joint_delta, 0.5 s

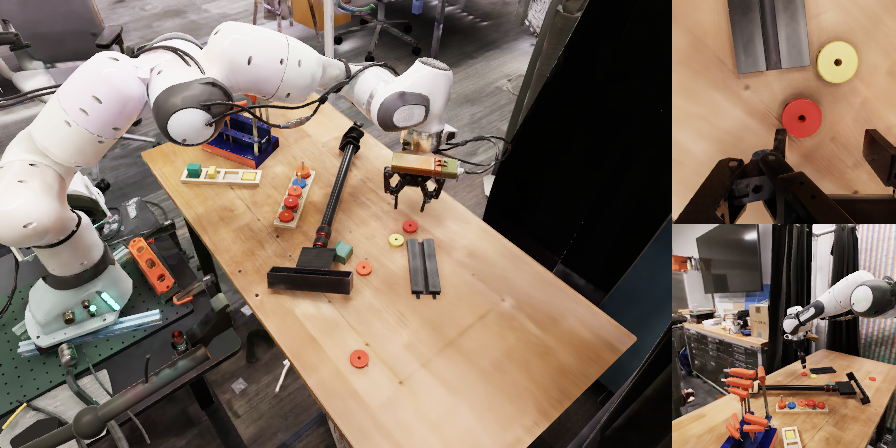R joints -23 49 7 -70 -14 112 -58, 684 -252 67, -14 -12 -98, -73 68 3, 53. Camera 82 -814 862, 39 56 -73, 82 -57 0

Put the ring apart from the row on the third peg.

R512515493524482498501499
